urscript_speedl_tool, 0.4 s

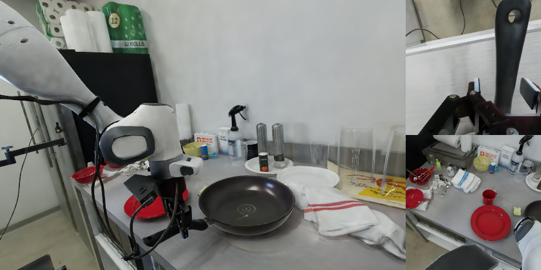R -113 361 469, 1 100 -3, -57 2 82, 52. Camera 426, -3 22 97, 99 14 0

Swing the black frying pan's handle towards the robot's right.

speedl(in_tool([0.001, 0.001, 0.004, 0.00, 0.00, 0.00]), a=5)
rq_move(255)
